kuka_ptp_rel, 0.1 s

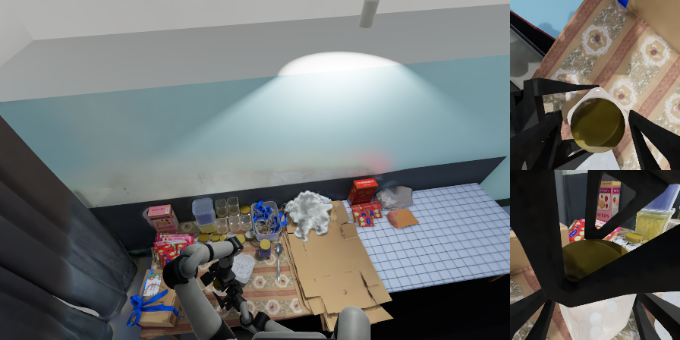R joints 15 3 -57 -79 -13 -13 7, 320 259 75, 63 77 -8, 77 -63 -1, 75. L joints 54 160 59 -115 -72 -73 7, 317 263 124, -30 34 -89, 75 66 -1, 71. Camera -80 65 1283, 68 3 -73, 1 -100 -3

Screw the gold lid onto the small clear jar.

R: PTP_REL {A1 0.03, A2 0.23, A3 -0.07, A4 -0.22, A5 0.09, A6 0.12, A7 0.06}
R: GRIP(50.4)
L: PTP_REL {A1 -2.53, A2 0.15, A3 -2.11, A4 0.42, A5 4.99, A6 0.18, A7 -1.72}
L: GRIP(73.3)
